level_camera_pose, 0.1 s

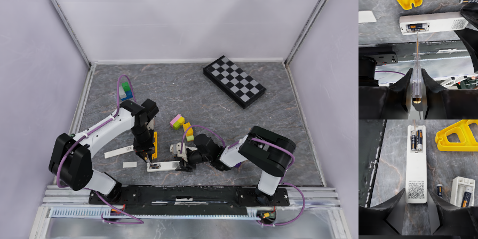R -37 932 294, -89 45 -6, -7 0 100, 36. L -145 831 289, 13 96 -23, 99 -12 5, 13. Camera 953, -2 87 49, 100 3 0
R491733324411545494493500600036 L464708322513596477599488505013

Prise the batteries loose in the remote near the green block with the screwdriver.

R491733323411546494494501600025 L464708322513596477599488505000
